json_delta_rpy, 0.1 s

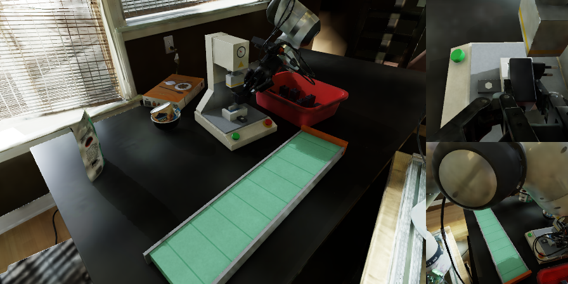R 619 -243 137, 32 70 -64, 92 -38 4, 28. Camera 191 502 535, 51 -63 -59, -80 -60 -4

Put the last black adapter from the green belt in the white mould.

{"arm": {"position": {"x": 1.2, "y": 0.4, "z": -2.3}, "grip": 0.00}}
